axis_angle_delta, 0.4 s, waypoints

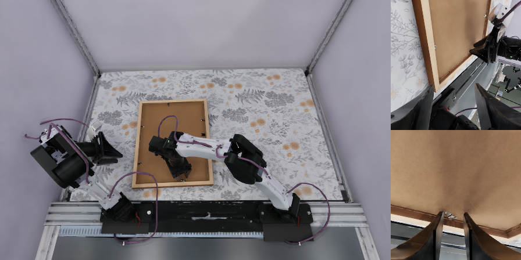R 147 95 22, 0 1 -100, 47 -88 -1, 26. L 198 350 106, 29 -78 -55, 3 -56 83, 54. Camera -158 19 959, 49 2 -87, 1 -100 -2

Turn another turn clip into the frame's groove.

right position: -0.7 -0.1 -0.3; rotation: -0.66 0.29 0.69 0.9; gripper: 0.0
left position: 0.0 0.0 0.0; gripper: 5.5
